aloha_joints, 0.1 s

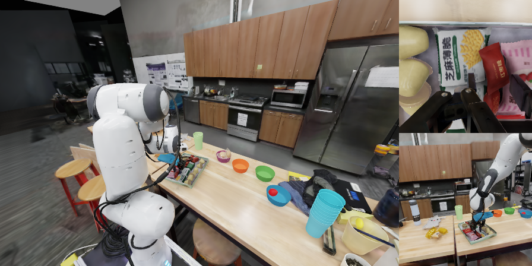R joints 10 3 17 -146 -4 150 24, 401 206 52, -1 -1 -100, -11 99 -1, 43. Camera -127 -335 701, 75 49 -44, 52 -85 -5
[0.172, 0.056, 0.295, -2.556, -0.072, 2.622, 0.412, 0.49]

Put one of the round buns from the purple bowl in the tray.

[0.155, -0.073, 0.283, -2.495, 0.013, 2.449, 0.305, 0.49]
